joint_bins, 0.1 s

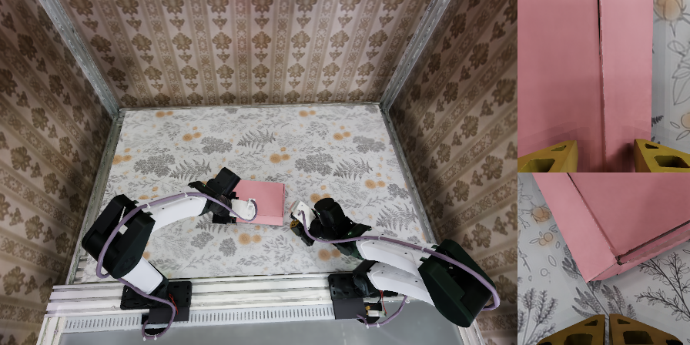R joints 37 62 11 6 -14 -14, 192 -117 39, 41 59 -69, 82 -57 0, 0. L joints -40 92 49 -27 6 59, 243 80 38, 19 -29 -94, -96 14 -24, 27. Camera -146 25 935, 52 -3 -86, -5 -100 1

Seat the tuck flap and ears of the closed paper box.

128 128 128 128 128 128 0 128 123 135 117 128 128 73
